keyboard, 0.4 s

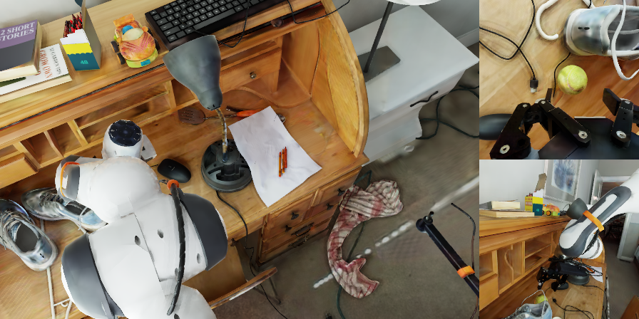R -352 1076 526, -32 94 12, -92 -34 18, 80. Camera 1311, 0 87 49, 100 0 0

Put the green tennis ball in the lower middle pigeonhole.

> a8 f26 w4
